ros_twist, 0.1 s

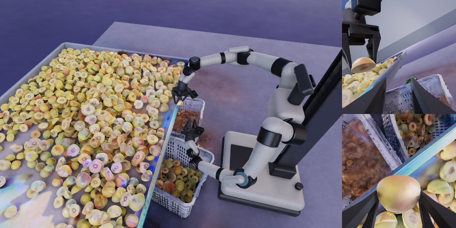R 536 -107 507, 11 33 -94, 51 79 34, 51. L 437 -20 460, 8 -95 30, -86 -22 -47, 32. Camera 381 799 1399, 15 -66 -74, -97 -22 1

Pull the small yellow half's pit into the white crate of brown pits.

right_twist: {linear: {x: -0.069, y: -0.019, z: 0.022}, angular: {x: 0.34, y: 0.44, z: -0.43}}
right_gripper: {position: 0.048}
left_twist: {linear: {x: 0.000, y: 0.000, z: 0.000}, angular: {x: 0.00, y: 0.00, z: 0.00}}
left_gripper: {position: 0.032}
